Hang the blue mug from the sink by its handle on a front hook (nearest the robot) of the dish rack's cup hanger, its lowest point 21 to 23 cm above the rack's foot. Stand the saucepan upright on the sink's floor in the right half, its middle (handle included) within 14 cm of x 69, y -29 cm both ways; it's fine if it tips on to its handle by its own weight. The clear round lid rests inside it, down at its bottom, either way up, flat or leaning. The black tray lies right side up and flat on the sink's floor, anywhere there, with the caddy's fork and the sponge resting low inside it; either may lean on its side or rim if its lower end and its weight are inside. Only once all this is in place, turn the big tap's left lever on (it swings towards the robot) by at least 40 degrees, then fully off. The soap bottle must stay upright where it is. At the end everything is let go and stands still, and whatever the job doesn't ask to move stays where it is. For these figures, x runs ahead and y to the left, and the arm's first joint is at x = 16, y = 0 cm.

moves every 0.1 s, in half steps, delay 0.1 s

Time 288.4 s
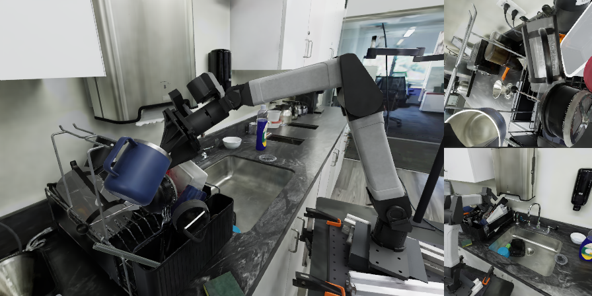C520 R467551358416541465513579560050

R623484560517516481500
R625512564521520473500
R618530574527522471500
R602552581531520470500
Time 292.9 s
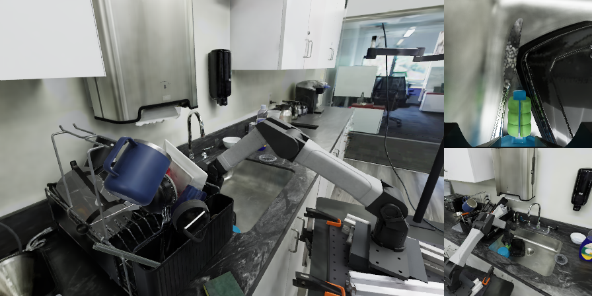C520 R489643410464593507545511589044

R488538503
R490534501
R490530501
R490516501
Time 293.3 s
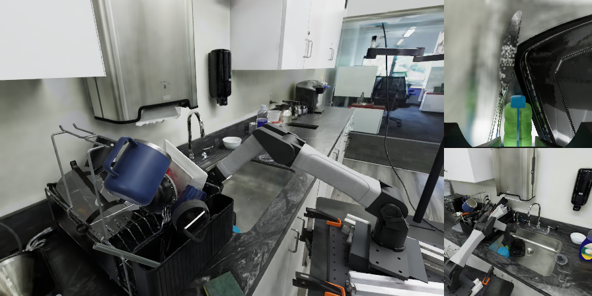C520 R488650411464593507545511589044

R488504501
R488498503
R488496503
R488496503
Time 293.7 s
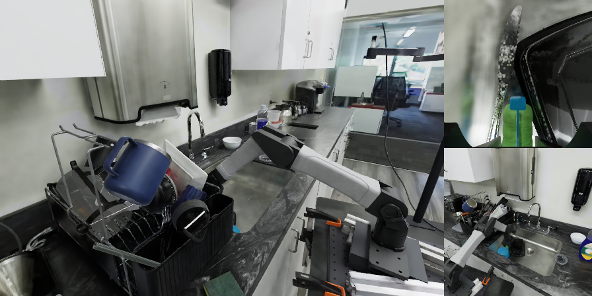C520 R488651411464593507545511589044

R490498501
R492498500
hold
hold
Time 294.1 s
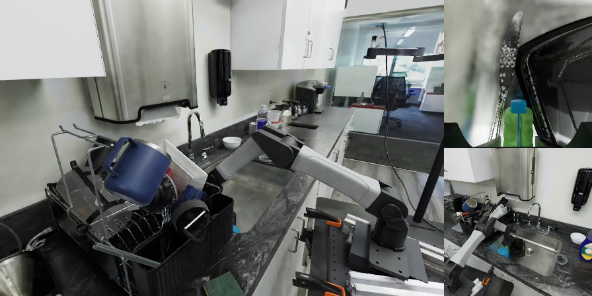C520 R487651411463593508545511589044

hold
hold
R500500500500502500495
R500500500500502500495
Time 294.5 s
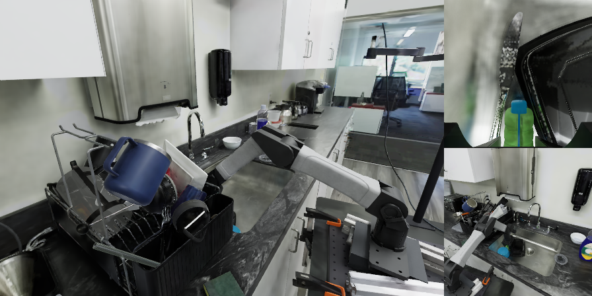C520 R487651411463592508545511589043

R500502500500500500490
R500500500500500500490
R502500500500500500490
R502500500500500500490
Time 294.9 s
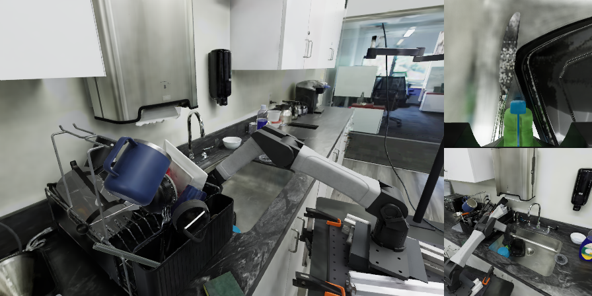C520 R487651411463592508546511588034

R502500500500500500495
R502502500500500500495
R502500500500500500495
R502502500500500500505
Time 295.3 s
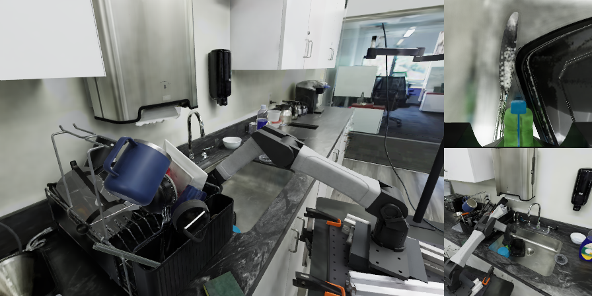C520 R487651411462592508546511588033

R504502498
R504502498
R504502498
R506502498
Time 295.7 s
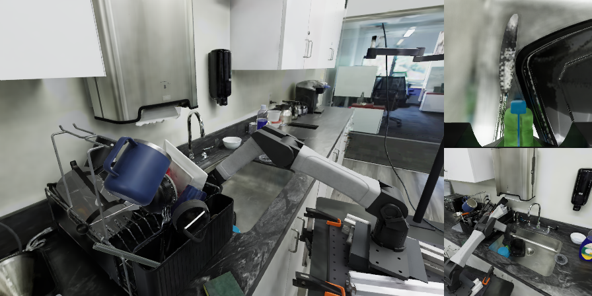C520 R486651411462592508546511588033

R506502498
R506502498
R506502498
R506502498
R506502498
R504500498
R504500498
R504482498
R504464498
R504436502
R495406510
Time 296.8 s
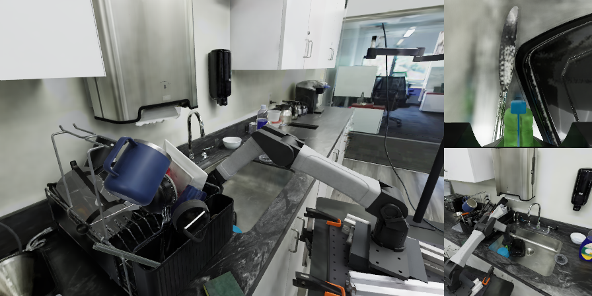C520 R489651410465593507546511588033

R490382537509500514500
R487368563515502523500
R503370588519504527500
R524382611522504529500
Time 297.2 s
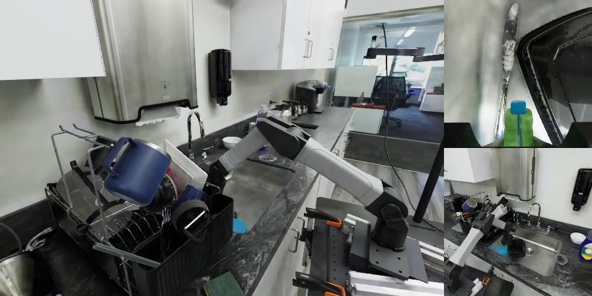C520 R492641410465593507547511588033

R545396626521504527500
R555406629521504527500
R557410629524502529500
R559410627526500531500
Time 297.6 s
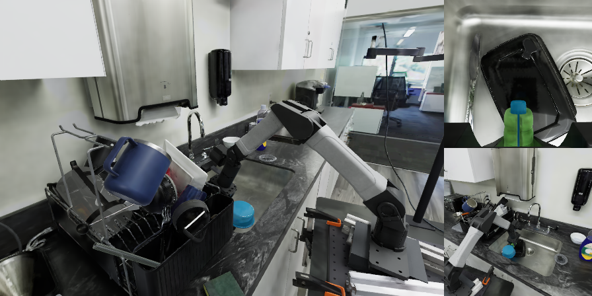C520 R502632428455588518551508585033

R561412627526498533500
R563416627526498533500
R569422625526498531500
R570426623528498531500
